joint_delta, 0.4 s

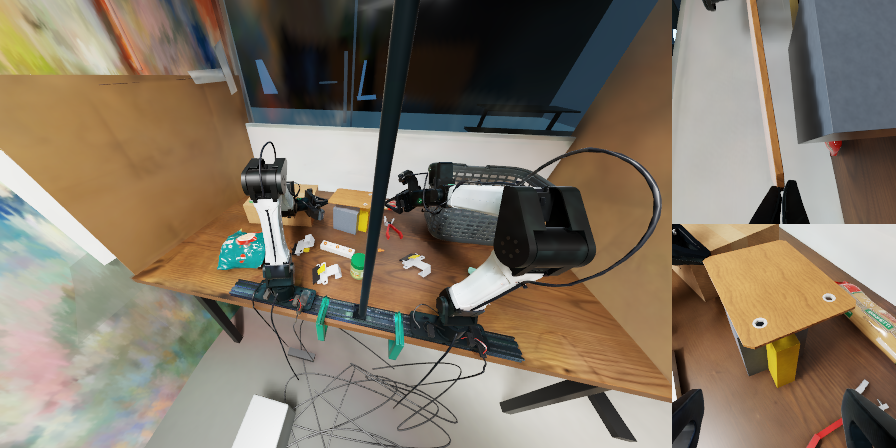R joints 12 79 54 -9 -37 -21, 358 -65 234, 52 72 -46, 81 -59 0, 73. L joints 17 104 41 41 64 110, 413 219 155, 65 -74 -17, -10 14 -99, 4. Camera -296 9 621, 76 17 -63, 22 -98 0

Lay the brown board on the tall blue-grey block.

R500500500500500500499 L505542493521544522496
